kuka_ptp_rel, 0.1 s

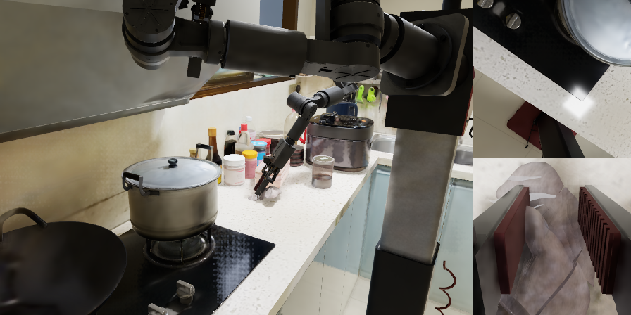R joints -40 77 32 -82 31 61 43, 468 16 -4, 39 33 -86, 65 -76 0, 29. L joints 13 19 -92 -112 -120 143 -122, 290 546 481, 24 1 -97, 65 -74 15, 86. Camera -176 1043 529, 56 -77 -31, -81 -59 0

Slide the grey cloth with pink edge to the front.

R: PTP_REL {A1 -0.29, A2 -0.77, A3 -0.31, A4 -1.21, A5 0.29, A6 0.02, A7 0.00}
R: GRIP(27.7)
